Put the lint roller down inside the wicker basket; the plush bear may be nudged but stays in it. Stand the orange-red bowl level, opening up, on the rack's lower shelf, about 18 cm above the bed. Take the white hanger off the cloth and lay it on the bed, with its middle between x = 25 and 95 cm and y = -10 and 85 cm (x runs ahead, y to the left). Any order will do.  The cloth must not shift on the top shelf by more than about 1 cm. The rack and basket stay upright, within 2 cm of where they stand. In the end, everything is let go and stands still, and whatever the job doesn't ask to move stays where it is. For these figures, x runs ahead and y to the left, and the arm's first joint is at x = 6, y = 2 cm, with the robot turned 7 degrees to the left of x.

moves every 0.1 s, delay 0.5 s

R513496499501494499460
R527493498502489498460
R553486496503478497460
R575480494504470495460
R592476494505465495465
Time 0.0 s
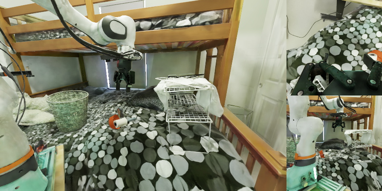C517 R470539394487598482430504572088e391444329

R601475494505462494475
R605474494505460494484
R605475495504459494494
R605474496504458494500
R605474497504458494500
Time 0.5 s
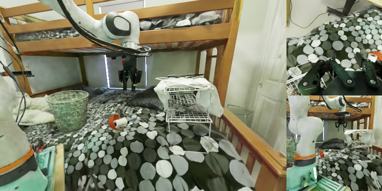C517 R482535393494599485417503555050e394444330

R604474499505458494500
R603475500506459494500
R593478501506464495500
R583481502505469496500
R563486504503476497500
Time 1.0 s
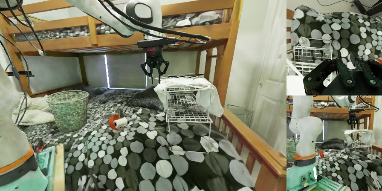C517 R517526389507599493401508509029e407447336

R546489505502482499500
R527492506502489500500
R515493506502493501500
R507494504501496501500
R503495503
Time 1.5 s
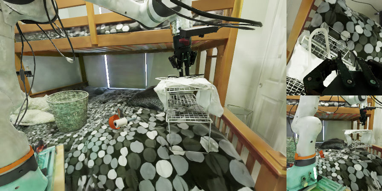C517 R548518387516599504408516465029e425455341

R502496502
R502497502
R502498502
R502499501
hold
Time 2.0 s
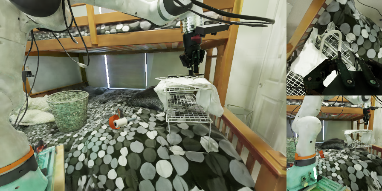C517 R557517388516598507412518455029e433460344

hold
hold
hold
hold
hold
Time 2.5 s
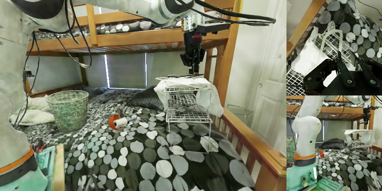C517 R557516388515599508413517454029e434461344

hold
R503510497500501500500
R507520494
R512534491500503500500
R517545490501504499500
R517547493501503499500
R513544496
R509533499
R505524501
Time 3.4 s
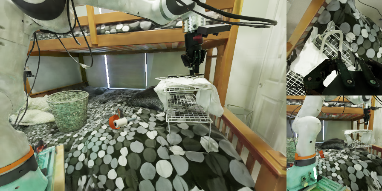C517 R558518388514599508413516454029e435462344

R503513501
R501507500
R500503500500500497470
R500502500500500497470
R499503500500500497474
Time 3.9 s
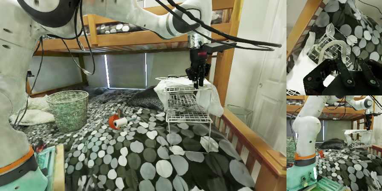C517 R563533386513599507411515457029e440466344

R499503500500500498484
R497503500500500498489
R496502499500500499489
R495502499500500500489
R496501499
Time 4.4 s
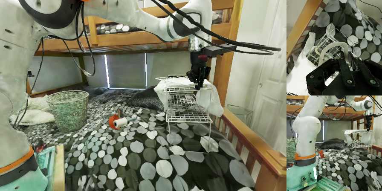C517 R564535386514599507411516457013e440466345

R496501499
R497501499
hold
hold
hold
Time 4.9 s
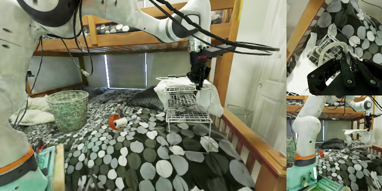C517 R564535386516598508411518457010e439465344

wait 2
R500497500
R501493500
R507492503
R514491505
R522490508
R531490511
R535490512
R535489511
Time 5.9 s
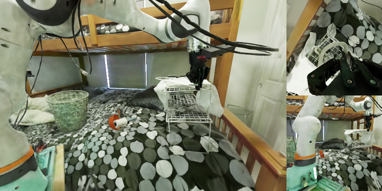C517 R563535386516598508411518457010e439465344

R529482508501501497490
R523475504502501495490
R517464501504502492490
R512455499506502489490
R509457498506502489490
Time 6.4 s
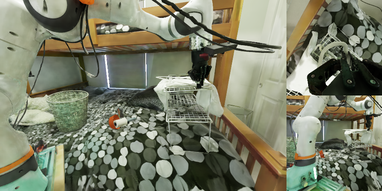C517 R566533388514599507412516456010e442469346

R505463498506502490490
R501476497505501494490
R501486498504501496490
R501493499503501498490
R503495499503501498490
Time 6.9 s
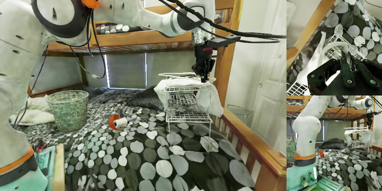C517 R572526390521597509413523456010e444471346

R504494500503501498490
R504493500503501498490
R503493499
R502494499
R501497500
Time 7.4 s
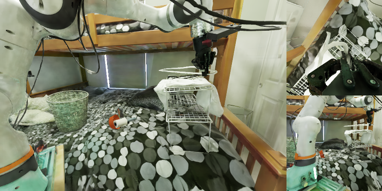C517 R572519389526596512414528457010e441467345

hold
R500501502
R500502502
hold
hold
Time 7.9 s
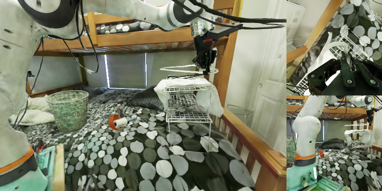C517 R573518389528595513414531459010e440466344

hold
hold
R488500502499501500490
R475500504499503500490
R449501508499506500490
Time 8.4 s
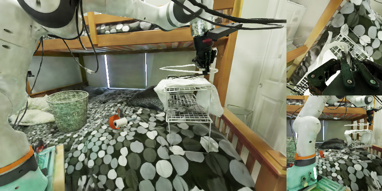C517 R572518389527595514414531459010e440465344

R427500510499509500490
R408499510498511500490
R396499509498512500490
R390500506498513500490
R390502503498513500490
R392503501498513500490
R396503501499513499490
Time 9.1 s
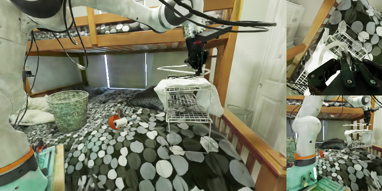C517 R562519393528595514412531463010e431459342

R400502501499514498490
R403500502499514497490
R405499503499514497490
R406498503499514497490
R407497502499514498490
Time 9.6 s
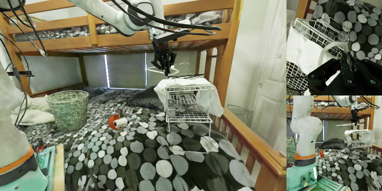C517 R525519400527596509408528475010e404446334

R407496501499514498490
R408494501499514498490
R408493503500514499490
R408494505500514500490
R410495506501514500490
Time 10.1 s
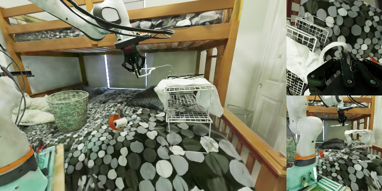C517 R488521406528596505405528488010e381444324

R424505505501513500490
R438515504501512500490
R465536500501509500490
R486553498501507501490
R507568498502505501490
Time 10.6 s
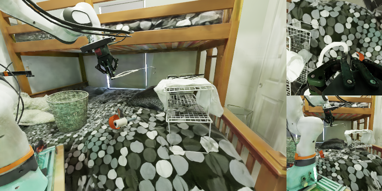C517 R453522409529596499404529501010e363448314

R519578499502503501490
R526583501502502501490
R531584502
R532585504
R532585506
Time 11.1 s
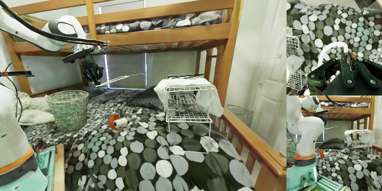C517 R435535409530595495405530511010e357451310

R530583509
R528581511501501502490
R525574514502502503490
R523568517503502504490
R529560521504503505490
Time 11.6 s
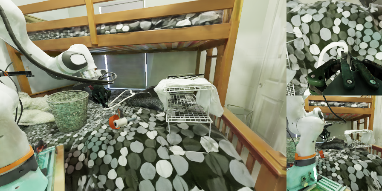C517 R444567405531595496406531512010e367447322

R537554522504503504490
R546546520504503503490
R553541514503503502490
R558535509502503500490
R561530506501503499490
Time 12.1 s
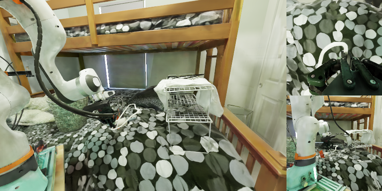C517 R451595400532594493406533510010e395446340

R562528504500503498490
R562526502500503497490
R556523502500502497490
R549520501499501497490
R537514502
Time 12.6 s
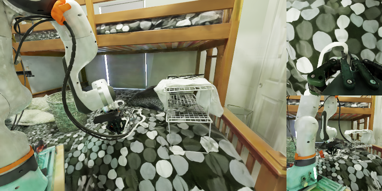C517 R462610402527596496404527511010e423454344

R529509502499500497490
R524506502499500497490
R523504501499500497490
R522503500498500497514
R522503500498500497512
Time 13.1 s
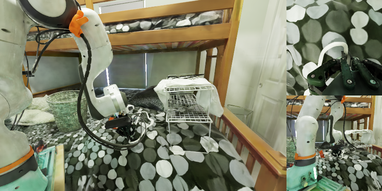C517 R475617401526596497405527514010e434461344

R519503500498500497512
R513504500
R506504500
R501502500
hold
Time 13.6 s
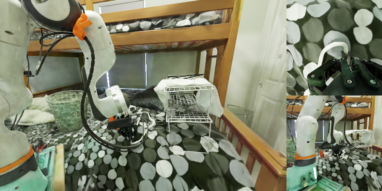C517 R478618402527596497405527514015e436463344

R498499500
R498499500
R498499500
R498499500
R499498499
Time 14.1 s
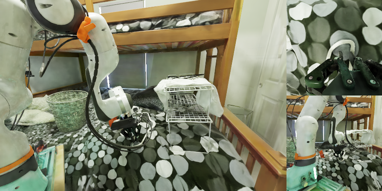C517 R482619402528596496405529514023e439465344

R499498499
R499498499
R499498499
R499498499
R499498499
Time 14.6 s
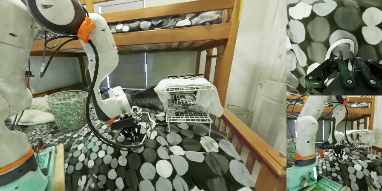C517 R482619402529596496405529513023e438465345

R499498499
R499498499
R499498499
R499498499
R499499498
R499499498
R499500498
R499500498
hold
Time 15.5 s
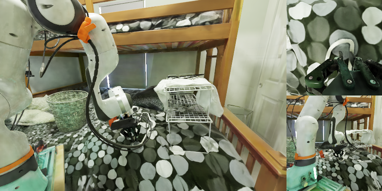C517 R482619402529596496405529513023e438465345

hold
R500487499
R500475500
R499462505500501501529
R496453511500501501529
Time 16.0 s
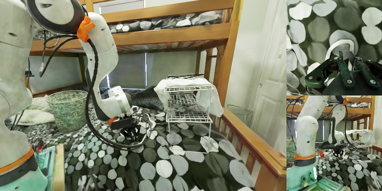C517 R482619402529596496405529513023e437464345

R489460527499504504526
R483471540497508506517
R476483559496512510508
R473491576496515512500
R473496589497517514500
R472502597498519516500
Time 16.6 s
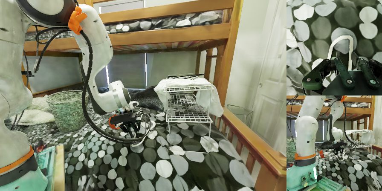C517 R481610405527596495406528518039e432460344

R473507600498521518500
R474510600498523518500
R476511598497523519500
R476512596497522518500
R481513586497520517500
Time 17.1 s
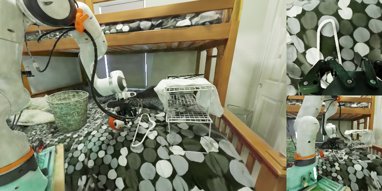C517 R470600424517597485408521533052e428460351

R485514575498518515500
R493515556498514512500
R498514542499511510500
R503513527499507507500
R505511516500505506500
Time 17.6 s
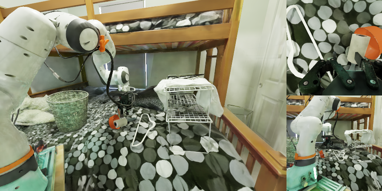C517 R458598456497598480417509555052e435474367

R506510510500504505500
R506509506500503504500
R505509505500503504500
R505509505500502504500
R505508505500502503500
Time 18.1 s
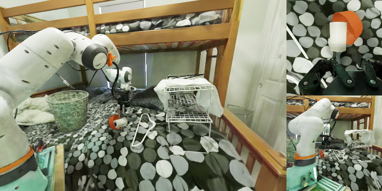C517 R453599472486597479424503565052e436487378

R504506504
R503503503
R501499502
R500497501
R500496500
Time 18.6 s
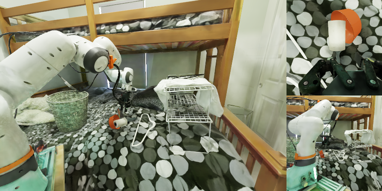C517 R453600473483596479426501567052e437490379

R500498499
R500499497
R500499497
R500499497
R500499497
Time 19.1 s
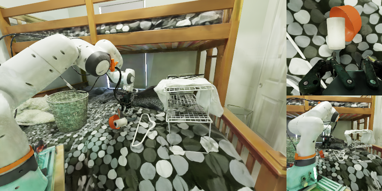C517 R454602475481596480427500568052e438493380

R500499497
R500499497
R500499497
R499499498
R499498498
R499499498
R500499498
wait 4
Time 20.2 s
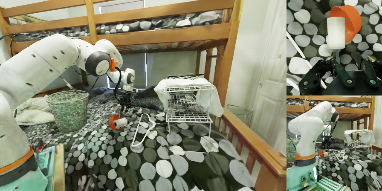C517 R454602475481596480426500568052e438493380

hold
R505512502499499501500
R509524503498498502500
R515542506497497503500
R519558511496496505500
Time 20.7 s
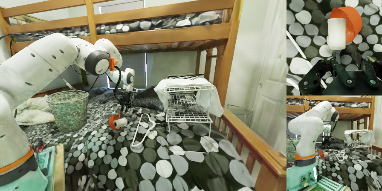C517 R454601474481596479426500567052e438492380

R516562514496497505500
R513562515497498504500
R508551514498499503500
R506540512
R505525510
R505515508
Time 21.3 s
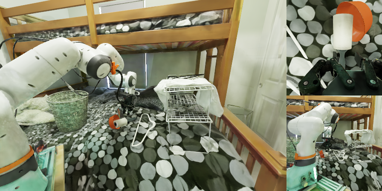C517 R458610472481595476424501565052e438498383

R505509506499500499460
R505507505499500499460
R504508503499500499460
R505508504500500499461
R507505505500500499471
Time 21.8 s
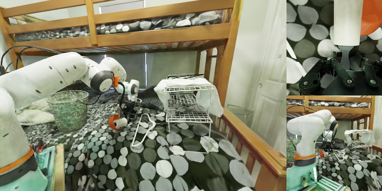C517 R459624475478594474423499564052e438512388

R507501505501501499479
R506500505501501499480
R506500504502501499480
R505500504
R504500503
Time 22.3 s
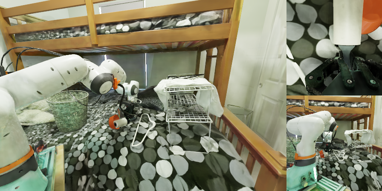C517 R459626475478593472422500563020e437515389

R504500502
R503500502
R502500502
R502500501
R502500501
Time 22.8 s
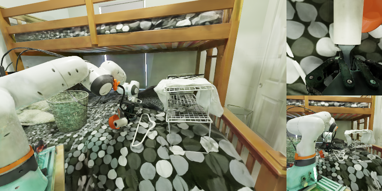C517 R460626476478593472422500563020e436517390

R502500501
hold
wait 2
R498500499
R498500499
R498500499
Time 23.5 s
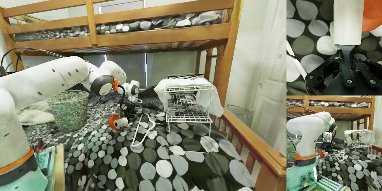C517 R461626476479594473423500563020e437517390

R498500499
R498500499
R498500499
R498500498
R498500499
R498500498
R498500498
R498500498
R498500498
R498500498
R498500498
R505491498
R513483497501500499490
R526473495504500497490
R539464494507499494490
R535446494508496493490
R524431493508492493490
R506413494507488493490
R494401493507486492490
